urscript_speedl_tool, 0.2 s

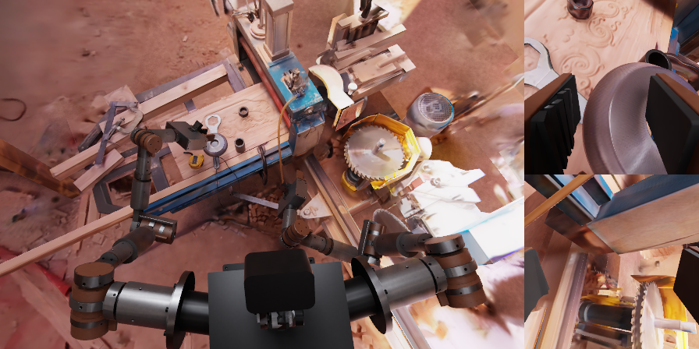R 108 1216 401, 14 46 88, 42 -83 36, 72. L -223 1156 567, 64 68 36, 69 -30 -66, 36. Camera 1291, -1 94 33, 100 1 0

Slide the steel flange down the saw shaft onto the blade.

speedl(in_tool([0.130, -0.050, -0.087, -0.35, 0.77, -0.53]), a=5) # right
rq_move(0) # right
speedl(in_tool([-0.014, 0.182, 0.044, -0.22, -0.08, 0.23]), a=5) # left
rq_move(255) # left
